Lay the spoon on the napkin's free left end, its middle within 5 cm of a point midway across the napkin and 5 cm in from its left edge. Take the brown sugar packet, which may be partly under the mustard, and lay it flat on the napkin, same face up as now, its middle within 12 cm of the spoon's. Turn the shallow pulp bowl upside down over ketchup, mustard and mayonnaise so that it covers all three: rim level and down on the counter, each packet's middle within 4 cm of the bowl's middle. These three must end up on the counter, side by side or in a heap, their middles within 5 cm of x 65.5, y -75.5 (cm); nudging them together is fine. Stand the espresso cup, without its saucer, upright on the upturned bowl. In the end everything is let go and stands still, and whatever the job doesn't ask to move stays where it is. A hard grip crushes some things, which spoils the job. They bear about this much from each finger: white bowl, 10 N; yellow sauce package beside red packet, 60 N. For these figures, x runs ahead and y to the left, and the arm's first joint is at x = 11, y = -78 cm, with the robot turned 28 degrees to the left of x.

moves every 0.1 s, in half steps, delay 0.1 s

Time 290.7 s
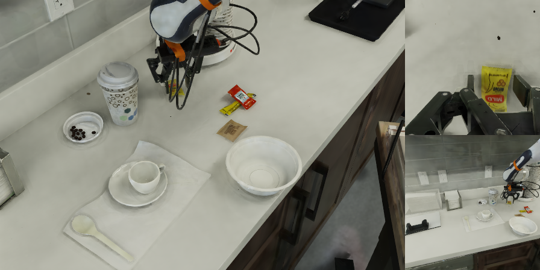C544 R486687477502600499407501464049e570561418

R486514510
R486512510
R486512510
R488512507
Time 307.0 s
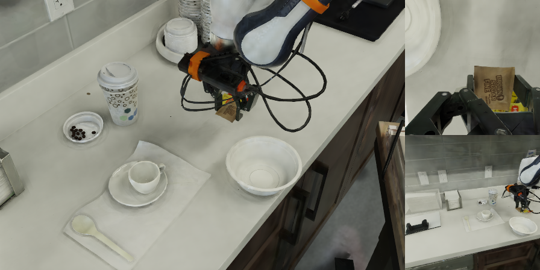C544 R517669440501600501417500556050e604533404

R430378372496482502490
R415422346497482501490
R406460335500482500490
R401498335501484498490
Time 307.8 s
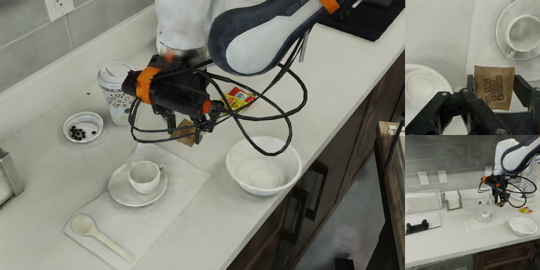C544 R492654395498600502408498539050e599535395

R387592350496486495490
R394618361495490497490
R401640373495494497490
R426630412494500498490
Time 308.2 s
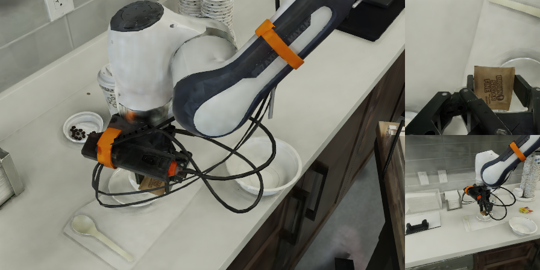C544 R479667375500600503405499531050e584543388

R447612445493502500490
R465582473493504500490
R476556485492504502490
R483536486492504502490
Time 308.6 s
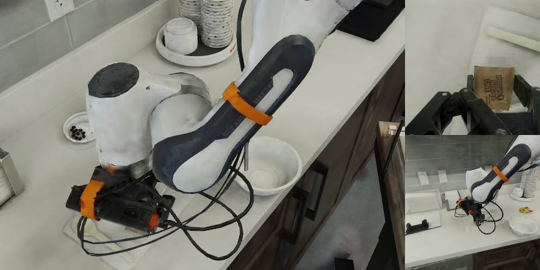C544 R475683370501600504405500530050e574552384

R486528489492504502490
R488524490492504502490
R489522488492504502490
R489518488492504502490
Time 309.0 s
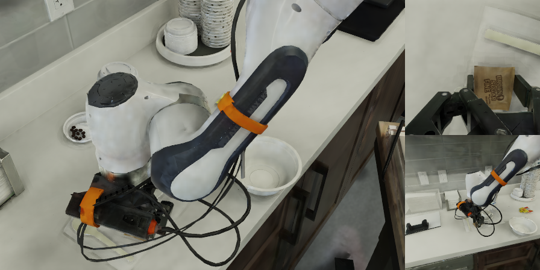C544 R474685370501600504405500530050e572554383

R489514488492504502490
R489512488492504502490
R489510488492504502490
R491508492494502501490
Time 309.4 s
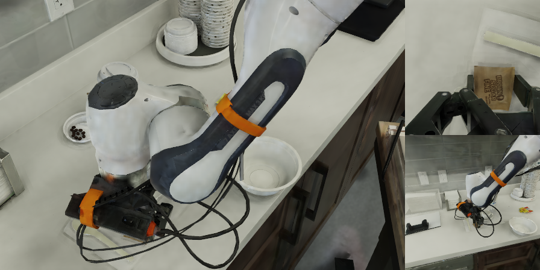C544 R474686369501600502405500532050e571555383

R494508494
R496504495497498501514
R500502496497498501514
R501498498497498501514
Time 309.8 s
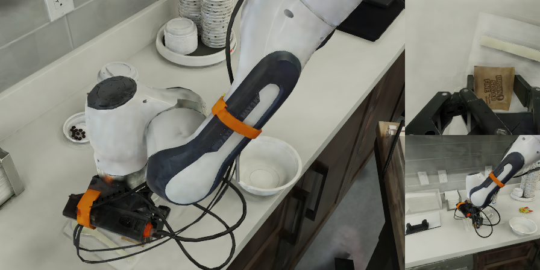C544 R473687369500600500405500533057e571556383

R503498499500500500506
hold
hold
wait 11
R503498502
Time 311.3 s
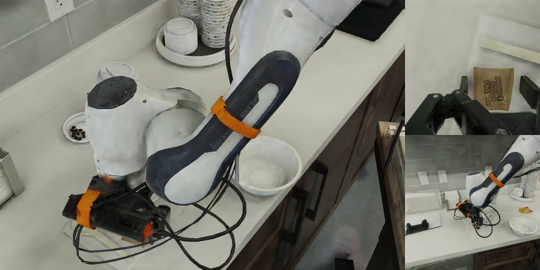C544 R473687368500600500405500532064e571556383

R503498502
R502498504
R502498504
R502498504
R502498504
R502498504
R501498503
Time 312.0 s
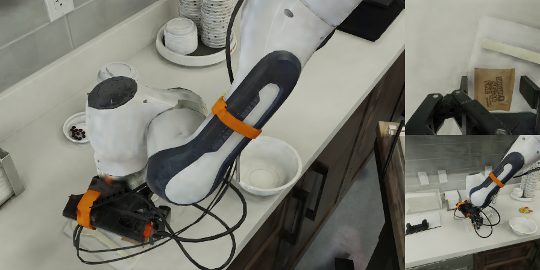C544 R473687368500600500406500533064e571555383

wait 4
R500478500
R500454500
R519432515497494501460
R537416528495488504460
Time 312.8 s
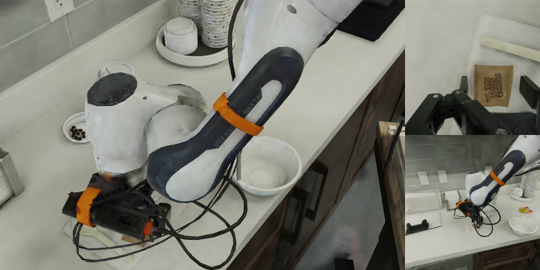C544 R473683369500600500405500533061e574553384

R573416553488462511463
R605420574480438516473
R629432592476426523482
R646440598473424528491
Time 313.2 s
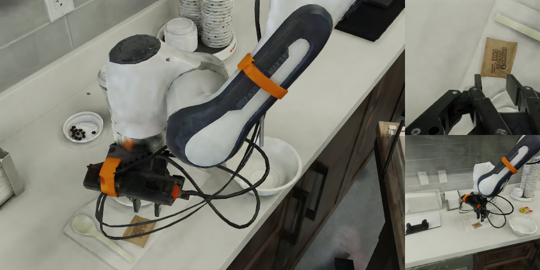C544 R481673376497600496401497515028e583544389

R651448599477428533500
R613460568484448528500
R609464563489450529500
R572472536492464523500
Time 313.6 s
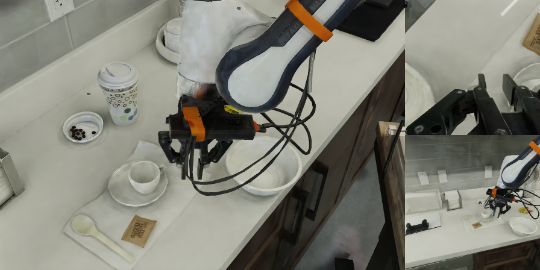C544 R502667392489598482403486481024e602533397

R579474548490458527500
R555480540493470522500
R574478562493460529500
R595478582494452536500
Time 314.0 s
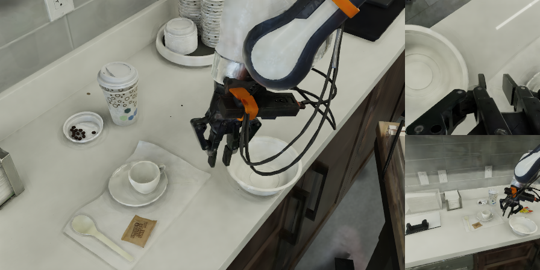C544 R514665397485596475410476464024e615530398

R616476600492442542500
R633480611492434550500
R641482609492430554500
R637506597493444548500
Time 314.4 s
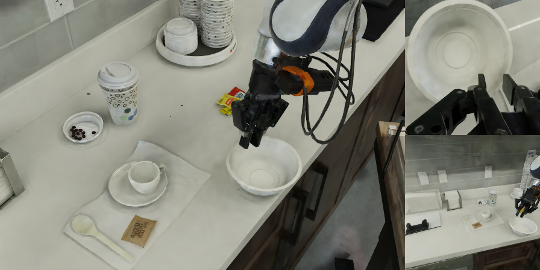C544 R532665412478591466429460441024e627528401

R629528587496460540500
R583524560499478528500
R537512535501488517500
R498496518502494511500
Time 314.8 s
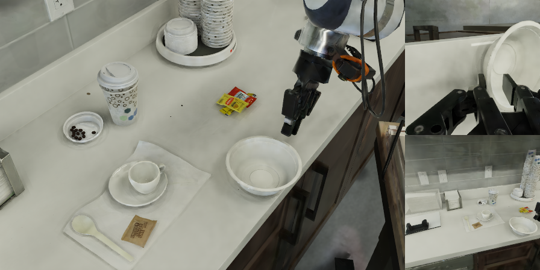C544 R551670421472586458446450433024e636528403

R481490514504498509500
R480488516502500508500
R480488516502500508500
R482490517503502507500
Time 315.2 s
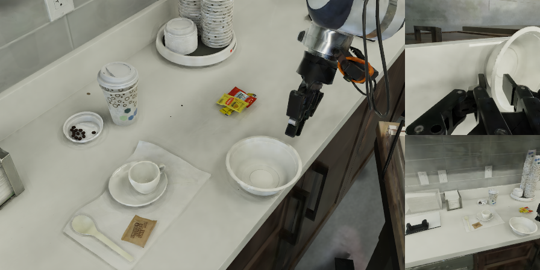C544 R550670421471586458448449432024e636528403

R486492515
R491496513
R496500510
R501504506
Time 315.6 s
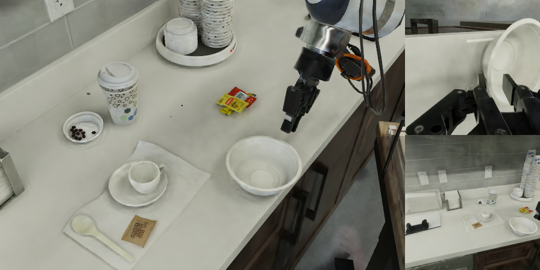C544 R548668423468585459449448432024e636528403

R502504504
R502506501
R502506501
R503506499
R502506501
R502506501
R503504499
hold
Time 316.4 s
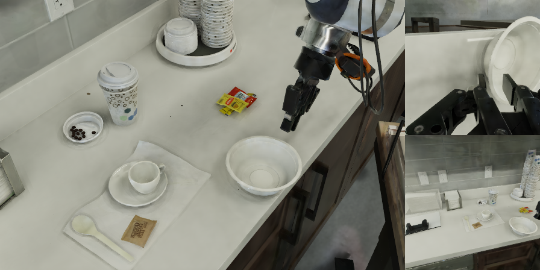C544 R548669423468586459448448432024e636528403

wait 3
R495502492
R491504485
R485522476
R482542469
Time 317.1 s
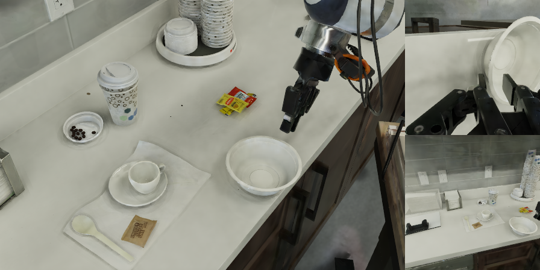C544 R547669422468586459448448432024e634528403

R479558465
R478570467
R478568472
R473564478
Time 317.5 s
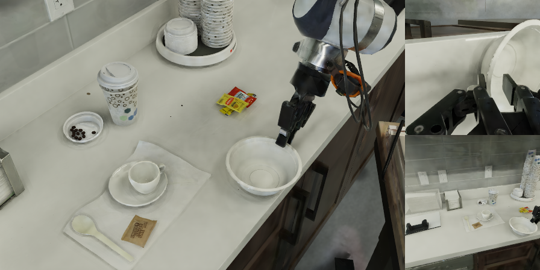C544 R546677416467585459448447433024e625529404

R474550486
R475540491
R479524496
R483512501
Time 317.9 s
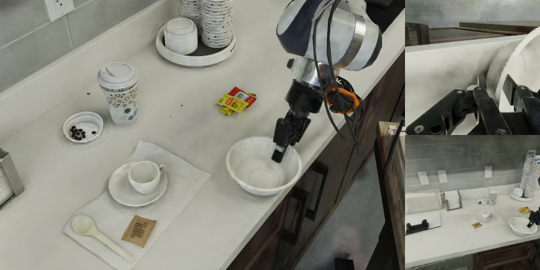C544 R544683414469586459448448432024e616530405

R485502502
R486498503
R487496501502498501486
R487496501502498501486
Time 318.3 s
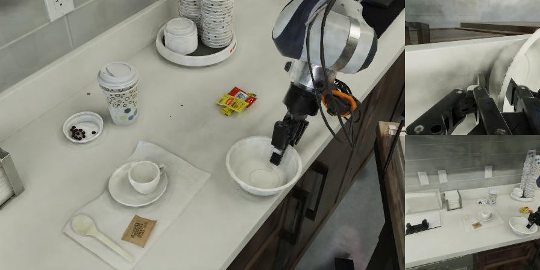C544 R543684414469586459448449432021e613530405

R490498501500498500489
R493498500
hold
hold
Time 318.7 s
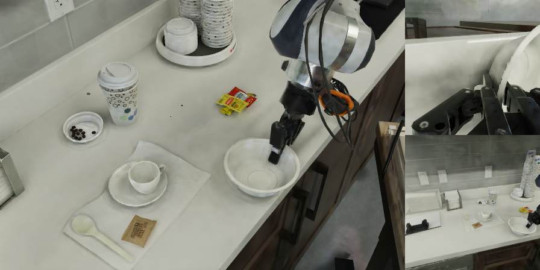C544 R542684414469586459449449431010e613530405

hold
hold
hold
hold
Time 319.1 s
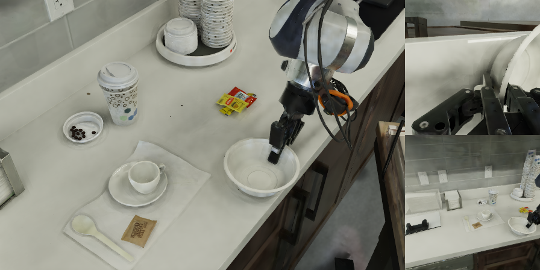C544 R542684414469586459448449431010e612531405

hold
hold
hold
hold
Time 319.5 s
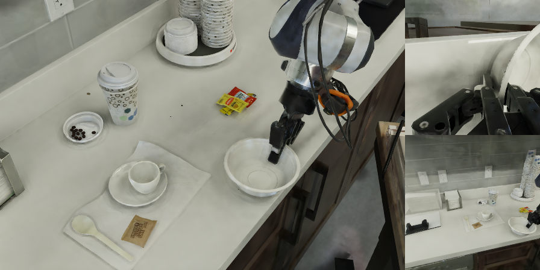C544 R542684414469586459448449431010e612531405

hold
R498490496489500510500
R496482495479500518500
R497464498467502529500
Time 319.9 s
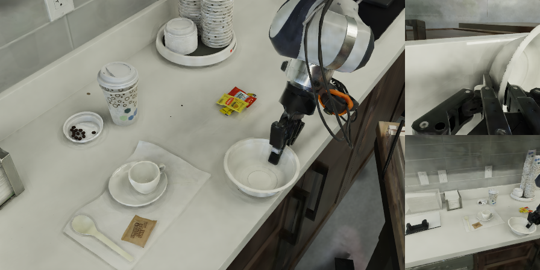C544 R542683413469584455449445433010e613531406

R492448505459504538500
R482420529452510550500
R470396547449518558500
R454370572445526567500
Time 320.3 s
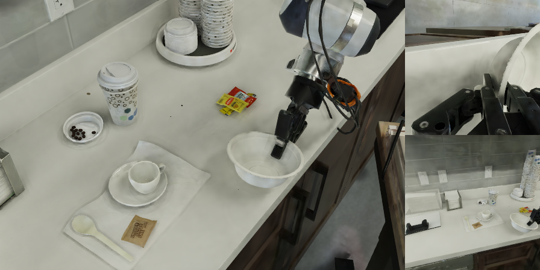C544 R542673413455563437460422451010e614531410

R443354589442534572500
R438348601440538576500
R437350607440538576500
R437364607437538569500
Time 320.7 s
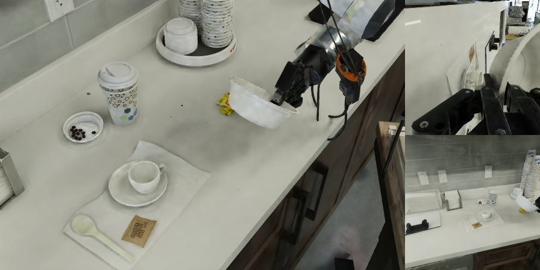C544 R535651422431525432483403482010e614533416

R438376605433536560500
R444416595418528524500
R448448585401516491500
R451474573385502460500
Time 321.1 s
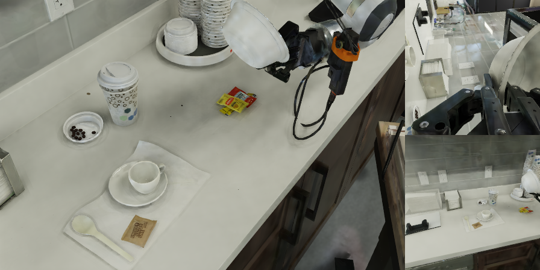C544 R528631436419480444504404528010e603539424

R455484566381496448500
R467488552406496457500
R471488553401492454500
R473490554396490450500
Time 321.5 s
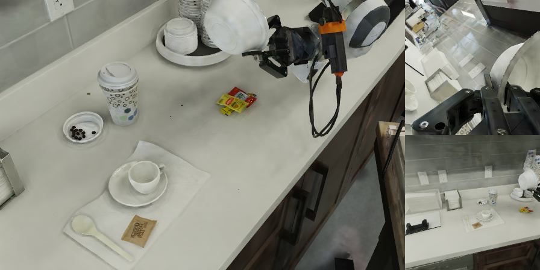C544 R523630442416475452479434572010e599542427

R474494548414494460500
R471496553405492456500
R468500553397490453500
R473502547413494461500
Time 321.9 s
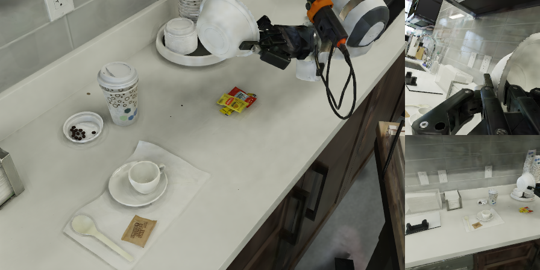C544 R521629447414473457460482590010e599542428

R470502550403492459500
R471502553395490457500
R474502548412494463500
R471502553401492463500
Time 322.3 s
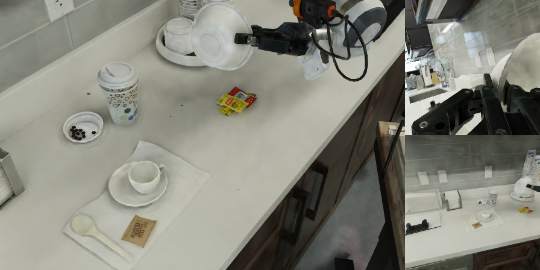C544 R518629452411473462454535582010e599542428

R470500554393490460500
R474500548411494469500
R472500551400492467500
R473502554389490465500
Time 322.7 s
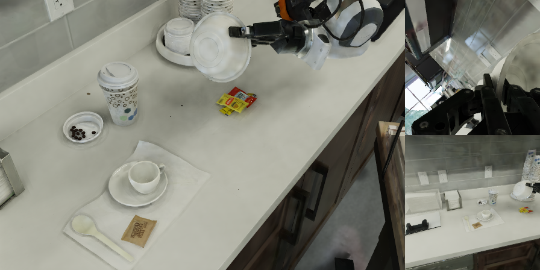C544 R515629456409473468459576551010e600542429

R476502549410494471500
R478514545418496472500
R479526544426498472500
R482552536447502471500
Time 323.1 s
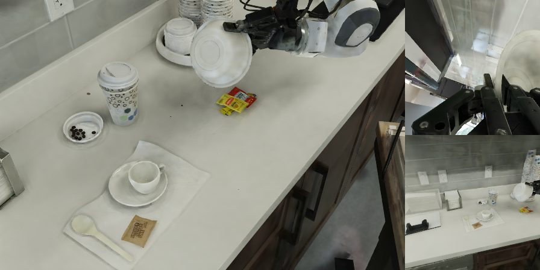C544 R513631460407475473472596508010e599542429

R486574529471506474500
R489592524489508476500
R490602522498508477500
R489578521501508484500
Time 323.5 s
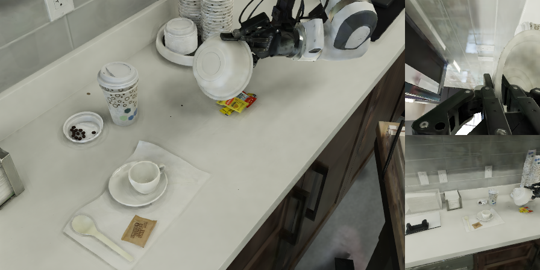C544 R513641461405484474485599496010e597544430

R490548520503508492500
R488524519502508497500
R489510517503508499500
R491506518504508500500
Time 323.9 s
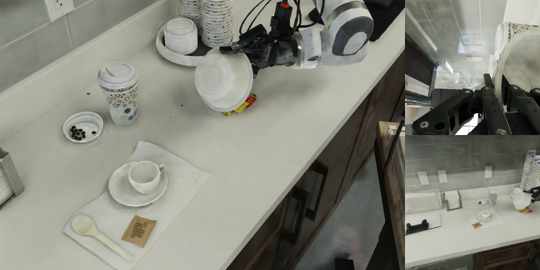C544 R512647462404488474488599495010e595546432

R491506518504508500500
R492504516504508500500
R495504511502506501500
R500502504
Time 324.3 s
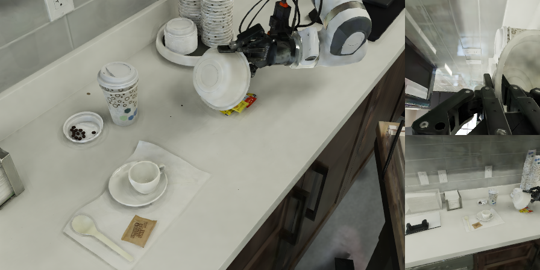C544 R511647464404488477488599497010e595547433

hold
hold
hold
hold
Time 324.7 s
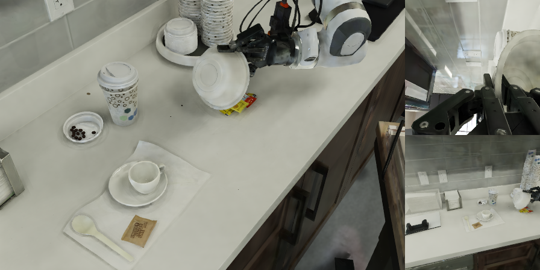C544 R511648464403488477488599497010e595547433

hold
R504512498501500498500
R506524499502500497500
R507534497502500494500
R508540498502500494500
R509534501501500491500
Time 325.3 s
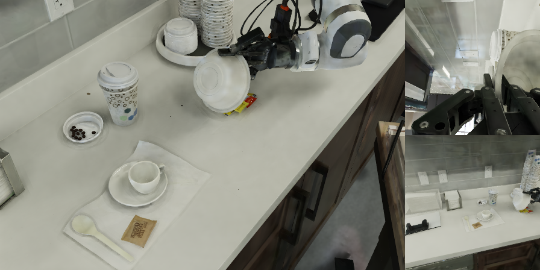C544 R512651464403490478490600498010e594548434

R512528503502500489500
R522522507505500482510
R532518509506498475510
R542516508509498468524
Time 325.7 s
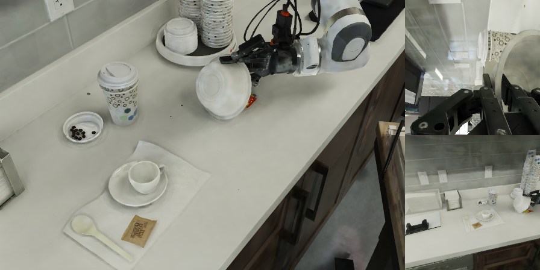C544 R514658465402498479498600499020e594548434

R550512503509496463517
R549514498508496458532
R544516490506496457523
R535520487506496457532
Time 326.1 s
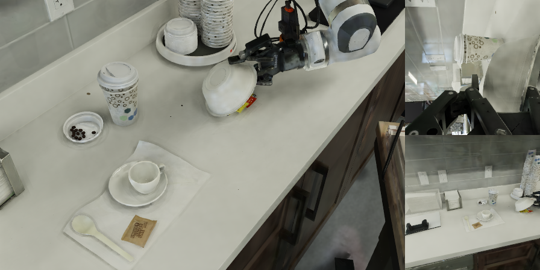C544 R519664468404518480517598505048e598544430

R530524483505496458523
R531528484504496460527
R536532488503496462519
R541532491503496466510
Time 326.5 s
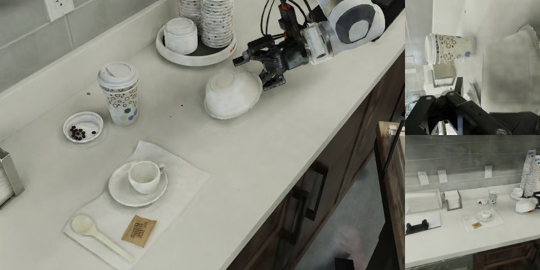C544 R523670468409538481537592510082e601540426

R542530494503496469500
R541524495503496473500
R541518495501498477500
R538508496500498481500
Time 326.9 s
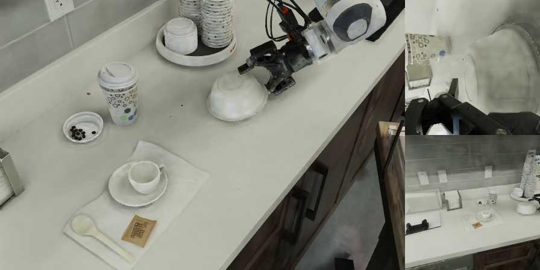C544 R528677469416551482550586512084e601539424

R538500496500498486500
R540492497498498492500
R541486495
R550480499
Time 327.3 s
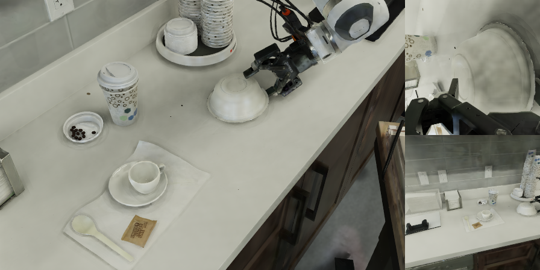C544 R532679470419556483554583513084e601539424

R557474501
R557444501
R554418501
R538422496
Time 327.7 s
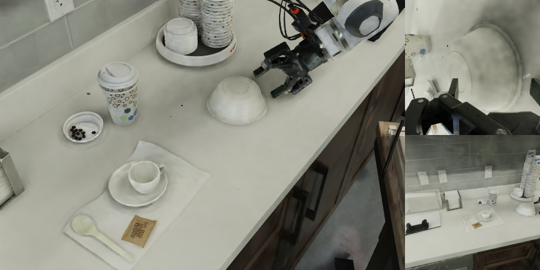C544 R539677472420558482556582514084e605537423

R524434492
R516456486
R512476484
R511486486
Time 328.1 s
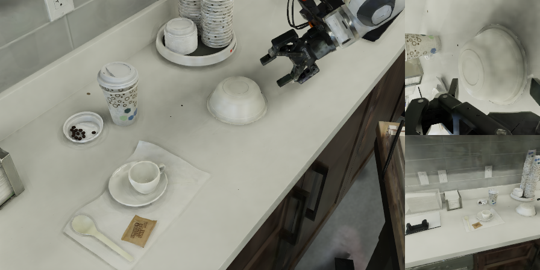C544 R541671472419556483554583513084e611534421

R512488489
R509488494
R505488496
R501490498
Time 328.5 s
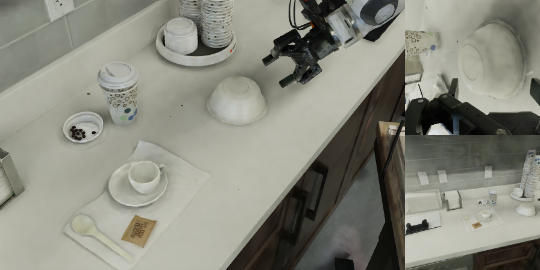C544 R543670471419556482555583513084e613534420

R499496497
hold
R497504498
R497504498
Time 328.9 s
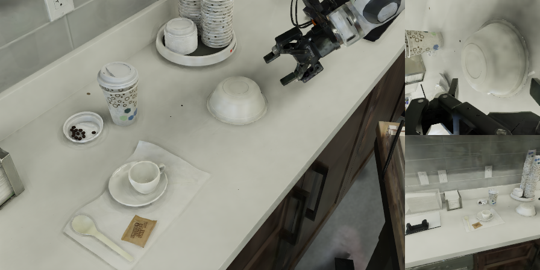C544 R543669471419556482554583512084e614533419

R497504501
R499504502
R501504503
R500502504
